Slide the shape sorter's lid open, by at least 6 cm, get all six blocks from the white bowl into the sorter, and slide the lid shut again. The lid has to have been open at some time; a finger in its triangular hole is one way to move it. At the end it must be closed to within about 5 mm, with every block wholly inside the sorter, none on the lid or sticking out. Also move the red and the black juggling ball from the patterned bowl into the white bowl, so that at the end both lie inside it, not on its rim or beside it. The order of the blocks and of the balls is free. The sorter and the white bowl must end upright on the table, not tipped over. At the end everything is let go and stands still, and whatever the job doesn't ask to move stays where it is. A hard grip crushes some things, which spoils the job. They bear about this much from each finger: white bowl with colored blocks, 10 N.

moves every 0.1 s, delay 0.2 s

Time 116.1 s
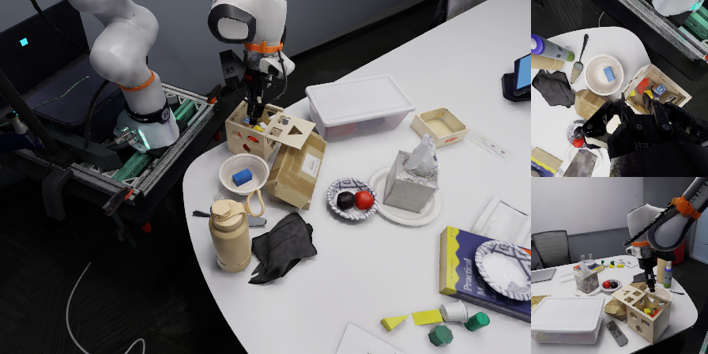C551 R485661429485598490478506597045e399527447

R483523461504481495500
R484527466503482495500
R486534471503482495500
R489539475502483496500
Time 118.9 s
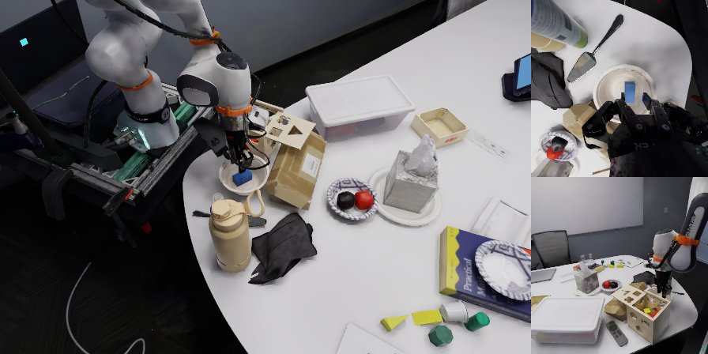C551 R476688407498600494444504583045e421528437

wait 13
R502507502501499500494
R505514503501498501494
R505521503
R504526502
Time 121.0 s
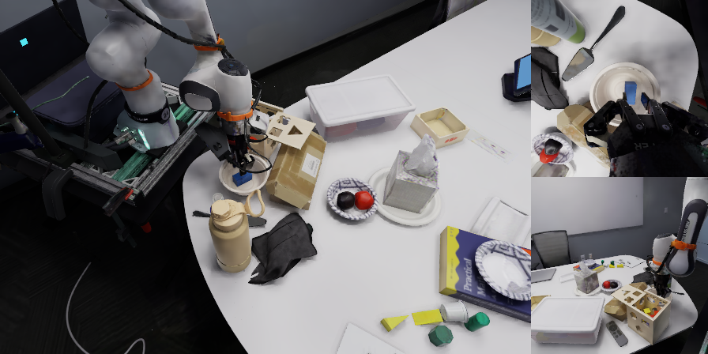C551 R477693408498600494443504582038e430531435

R503520498
R502512498
R502507498501501500462
R502504498501501500462
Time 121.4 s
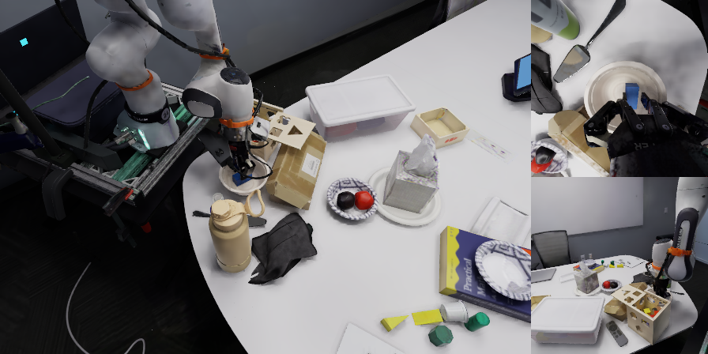C551 R477698408497600494442503582038e437533433

R502504498501501500466
R501504498500501500472
R501504498500501500472
R501504499500501500472
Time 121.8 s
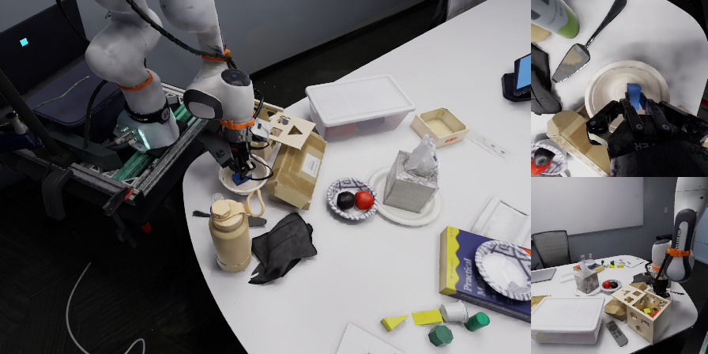C551 R478698408498600494442503582028e438534433

R500504499
R500504499
R500504500
R500504500
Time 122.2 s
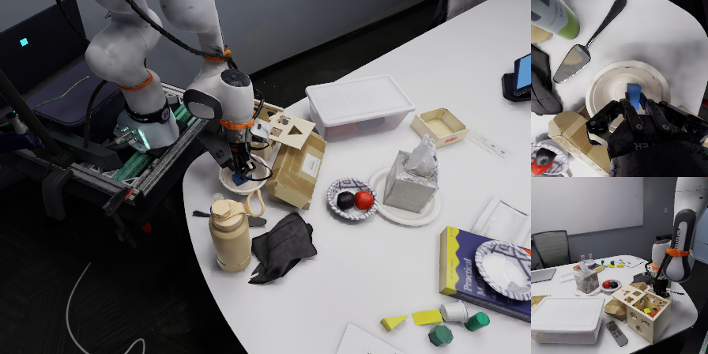C551 R478698407498600494443503582028e438534433

R500493500
R500482500
R500466501
R500451502
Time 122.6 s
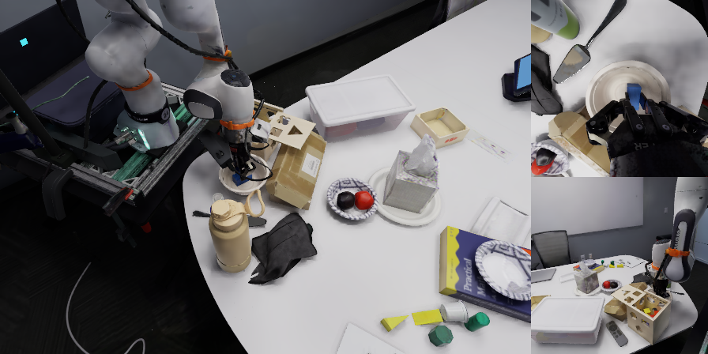C551 R478698407498600494443504582028e436533433

R501436509501505500490
R501427515501510499490
R501419524501517498490
R501416532501522498490
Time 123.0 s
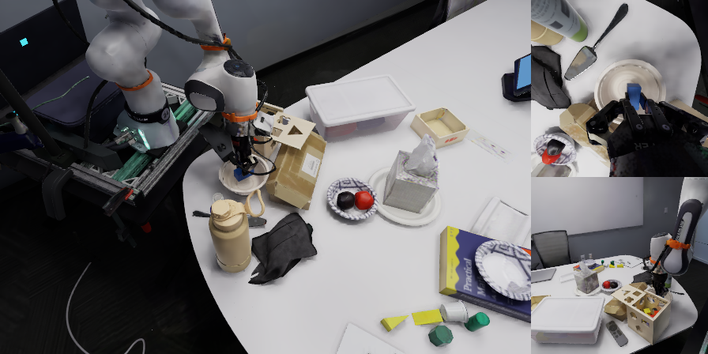C551 R480689407497600495445503583028e426530436

R500420536502523498490
R499426537502523498490
R500445540502522498490
R502461542501521499490
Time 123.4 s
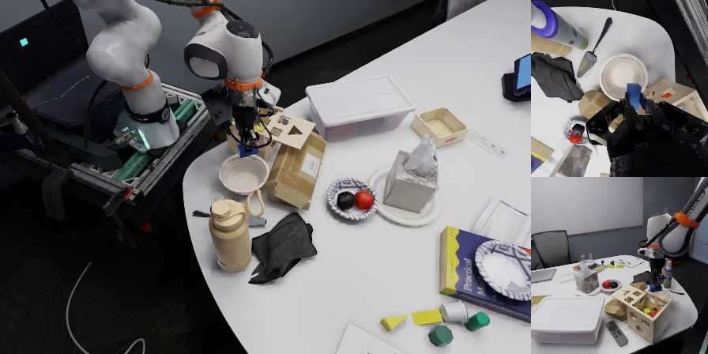C551 R483668413498600496462503592028e401527444

R504480547501520500490
R506493549501519501490
R506500547501518501490
R502502535501514502490
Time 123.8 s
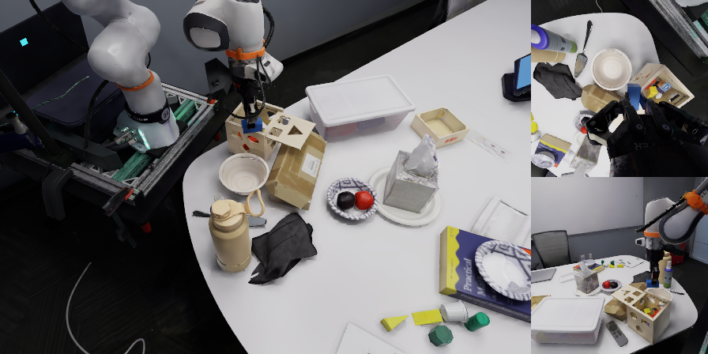C551 R487657427501600498482502598028e388529448

R502503529501512502490
R503504525501511501490
R505503523500511501490
R506503521500509501490
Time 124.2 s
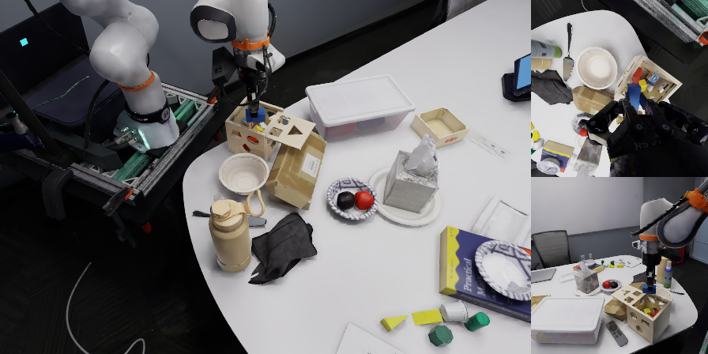C551 R488658437500600500494500600028e389528449

R506502518500508501490
R505501514500507500490
R504501512500506500490
R504500511500506500490
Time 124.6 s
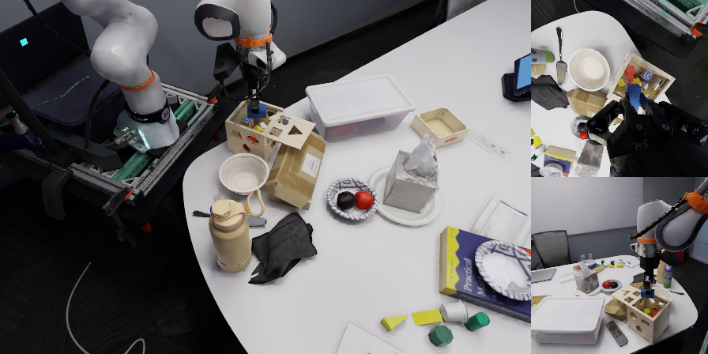C551 R489659442500600500500500600028e391528449

R504500511500506500490
R504500512500506500490
R503500511500505500490
R502500509499504500490
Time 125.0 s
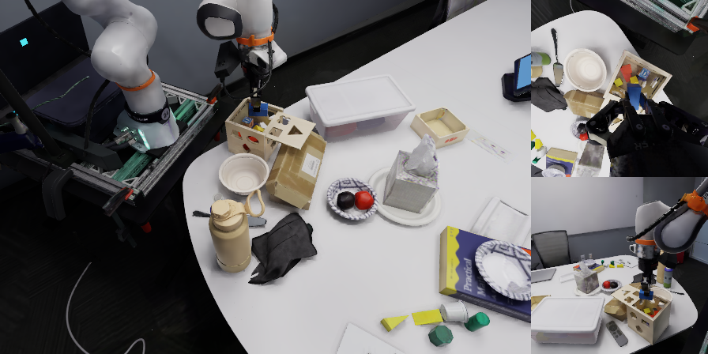C551 R490659444500600501504499600028e392528449

R502500506499503500490
R501499504
R501499503
R500498503
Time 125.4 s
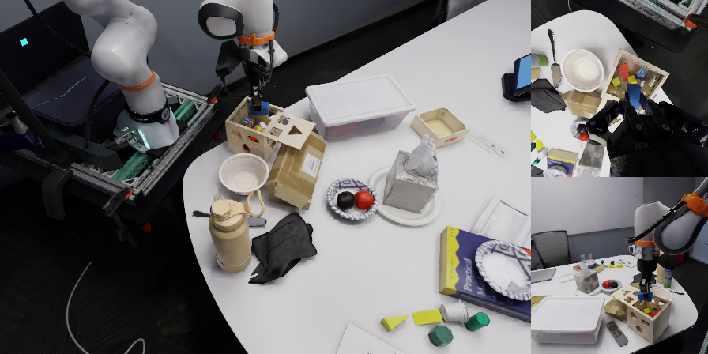C551 R491660446500600500505500600028e393528449

R500498503
R500499502
hold
hold
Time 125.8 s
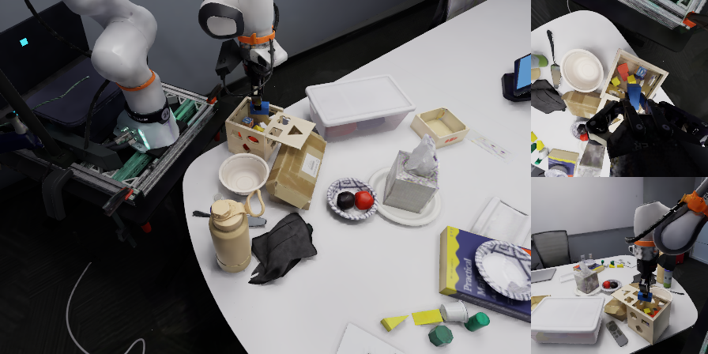C551 R491660446500600501507499600028e393528449

hold
hold
hold
hold
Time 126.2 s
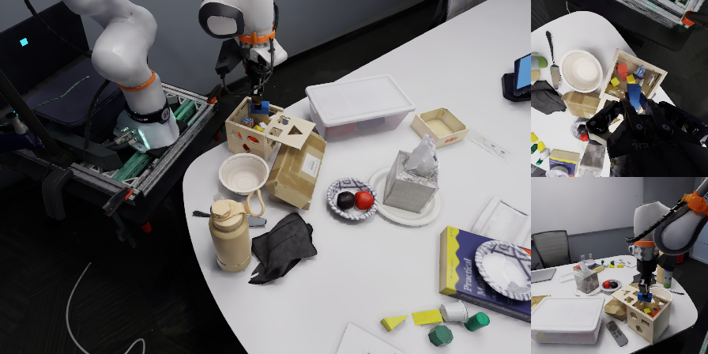C551 R491660447500600500507500600028e393528449

hold
hold
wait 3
R496502499500503503490
R493505499500506505490
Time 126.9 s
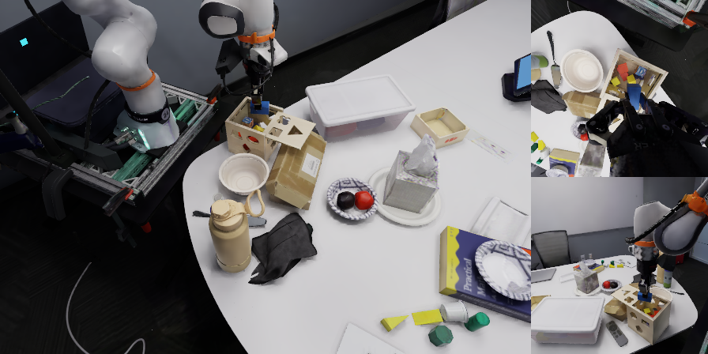C551 R491660446500600500507500600028e393528449

R487511497499512510490
R483515496498516513490
R480519495497519516490
R480521494496520517490
